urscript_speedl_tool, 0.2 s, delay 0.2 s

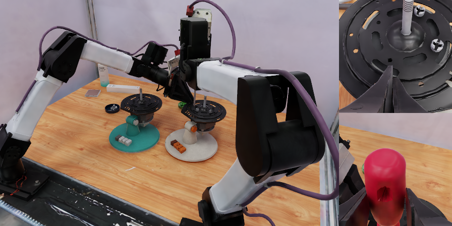R 84 262 744, 17 7 98, 98 -2 -17, 28. L 77 431 798, 87 22 -44, -45 0 -89, 0. Camera 585, 0 52 85, 100 -1 0

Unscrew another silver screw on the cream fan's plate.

speedl(in_tool([-0.007, -0.002, -0.001, -0.70, 0.01, 0.00]), a=5) # right
rq_move(255) # right
speedl(in_tool([0.000, 0.000, 0.000, 0.00, 0.00, 0.00]), a=5) # left
rq_move(255) # left
